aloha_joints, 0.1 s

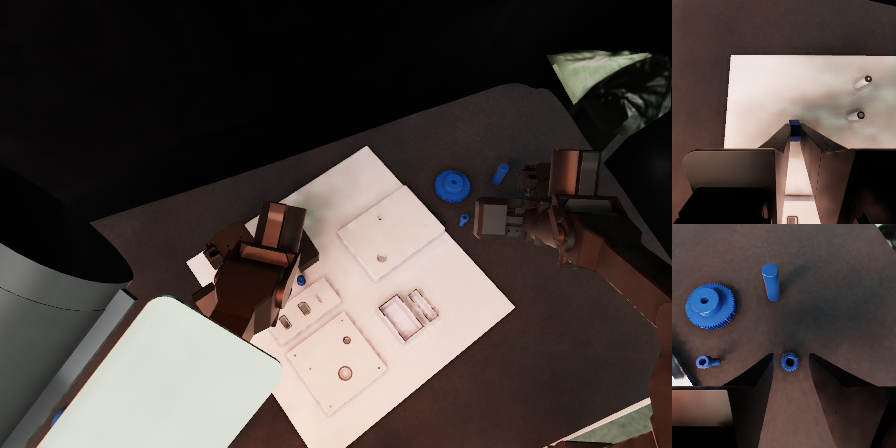R joints -24 98 54 -14 0 0, 367 -411 49, 48 -21 -85, -40 -92 0, 32. L joints -34 124 91 -37 -21 -46, 434 32 41, 46 13 -88, 28 -96 1, 7. Camera 151 -6 778, 39 -14 -91, -36 -93 -1
[-0.592, 2.166, 1.587, -0.650, -0.375, -0.811, 0.08, -0.411, 1.713, 0.941, -0.242, 0.000, 0.001, 0.37]

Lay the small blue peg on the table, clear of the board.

[-0.592, 2.149, 1.615, -0.693, -0.375, -0.810, 0.00, -0.411, 1.713, 0.941, -0.242, 0.000, 0.001, 0.37]
